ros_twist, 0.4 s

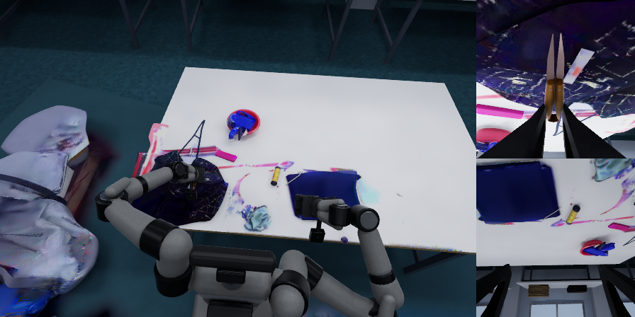R 273 -246 327, 54 3 -84, -2 100 2, 89. L 472 222 86, 40 3 -92, -8 100 0, 16. Camera -138 -15 1204, 55 3 -84, 8 -100 1

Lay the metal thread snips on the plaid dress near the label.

right_twist: {linear: {x: 0.000, y: 0.000, z: 0.000}, angular: {x: 0.00, y: 0.00, z: 0.00}}
right_gripper: {position: 0.089}
left_twist: {linear: {x: -0.011, y: 0.118, z: -0.052}, angular: {x: 0.01, y: 0.00, z: 0.05}}
left_gripper: {position: 0.000}
